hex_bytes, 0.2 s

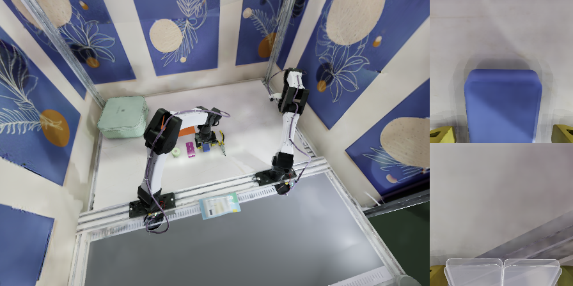R 456 808 826, 9 99 -13, 39 8 92, 61. L -43 803 530, -1 100 -1, 97 1 24, 54. Camera 813, 1 83 56, 100 -1 0

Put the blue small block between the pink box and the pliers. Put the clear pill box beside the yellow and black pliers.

7F980180280780581179A8008008008098037FF693
